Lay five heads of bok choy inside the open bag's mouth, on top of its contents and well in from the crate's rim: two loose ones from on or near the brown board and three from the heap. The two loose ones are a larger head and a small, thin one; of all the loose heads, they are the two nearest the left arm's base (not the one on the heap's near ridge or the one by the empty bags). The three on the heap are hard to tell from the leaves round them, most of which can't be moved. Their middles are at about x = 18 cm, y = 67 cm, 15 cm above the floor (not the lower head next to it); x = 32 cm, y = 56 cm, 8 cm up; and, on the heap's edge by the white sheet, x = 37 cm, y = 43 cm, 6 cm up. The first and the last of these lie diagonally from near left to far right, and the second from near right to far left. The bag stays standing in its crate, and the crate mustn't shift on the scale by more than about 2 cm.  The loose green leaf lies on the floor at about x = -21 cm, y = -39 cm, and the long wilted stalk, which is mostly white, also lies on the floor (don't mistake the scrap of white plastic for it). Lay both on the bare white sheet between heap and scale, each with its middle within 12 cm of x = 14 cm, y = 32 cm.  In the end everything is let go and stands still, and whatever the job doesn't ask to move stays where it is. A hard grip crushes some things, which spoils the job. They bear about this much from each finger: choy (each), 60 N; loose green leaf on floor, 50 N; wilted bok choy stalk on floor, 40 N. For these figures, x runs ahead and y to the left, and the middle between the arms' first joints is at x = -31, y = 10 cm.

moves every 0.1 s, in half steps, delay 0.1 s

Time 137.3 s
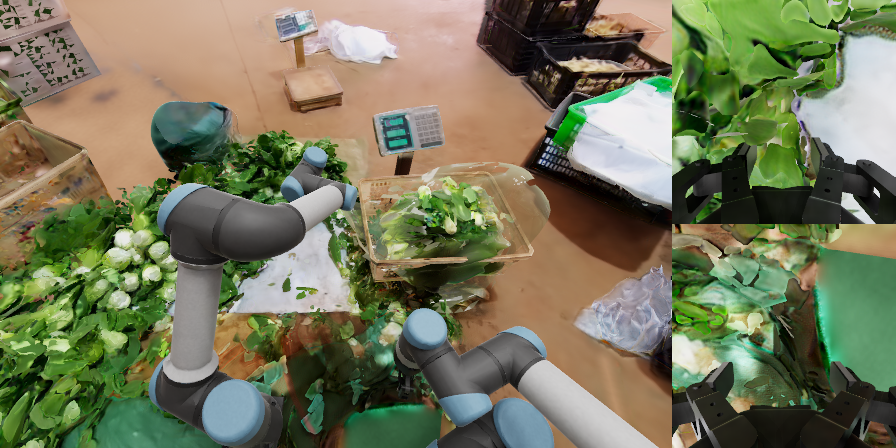C550 R540720303500600500482500402085 L459727453467594508554526420049

L492516500
L492518500
L492516500
L492516500
L492516500
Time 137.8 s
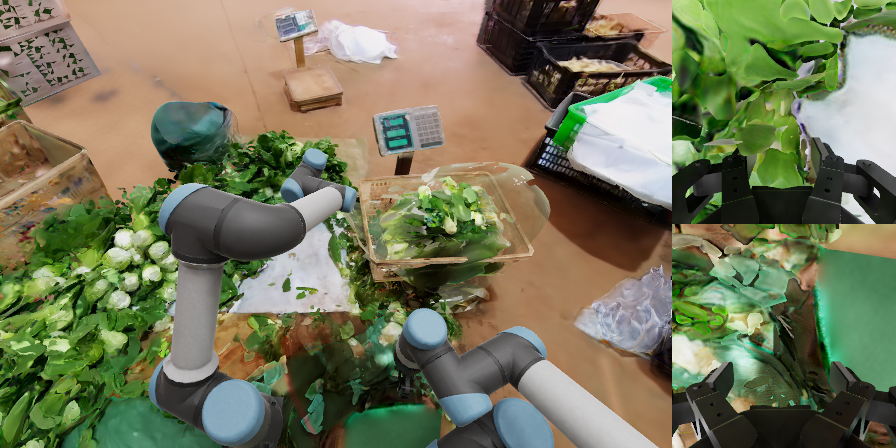C550 R540720303500600500482500402085 L459729453467594508554526420049

L492516500
L492514500
L492514500
L492514500
L492514500
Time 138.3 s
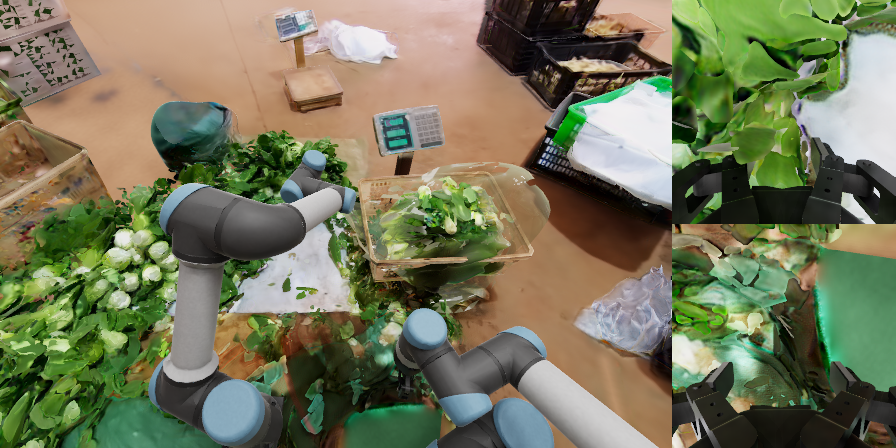C550 R540720303500600500482500402085 L458730453467594508554526420049

L492512500
L492514500
L492514500
L492514500
L492514500
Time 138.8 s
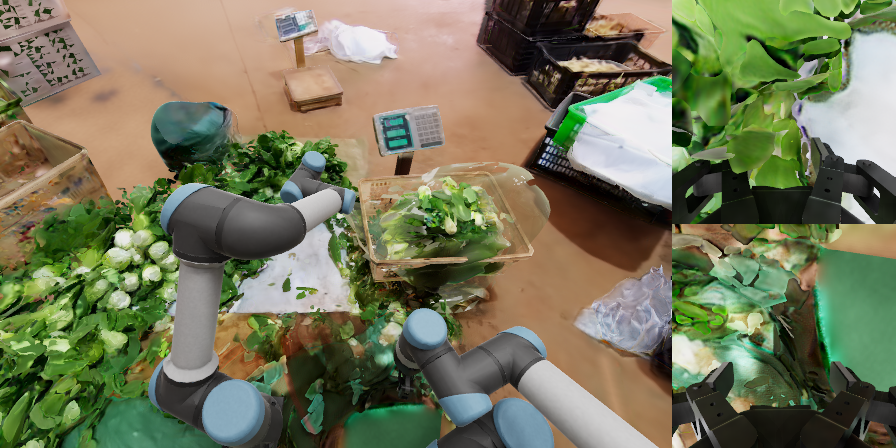C550 R540720303500600500482500402085 L458731453468594508554526420049

L492514500
L492514500
L492512498
L492510498
L494508498
